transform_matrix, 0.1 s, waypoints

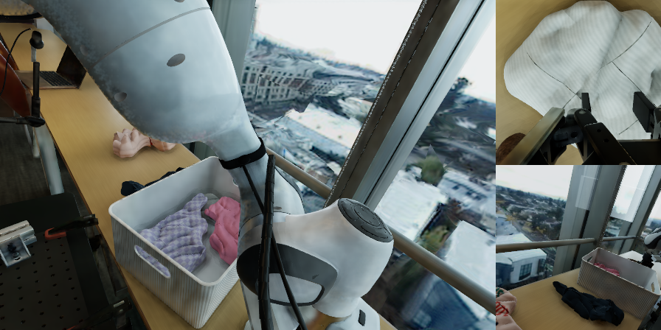R 570 -349 49, 0 -1 -100, 38 93 -1, 47. Camera 304 -414 552, 61 63 -49, 78 -58 22
matrix: -0.926 0.378 -0.005 0.570 0.378 0.926 -0.007 -0.349 0.002 -0.008 -1.000 0.049; gripper: 0.047

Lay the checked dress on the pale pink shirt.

matrix: -0.921 0.378 0.096 0.567 0.378 0.926 -0.018 -0.328 -0.096 0.019 -0.995 0.129; gripper: 0.053
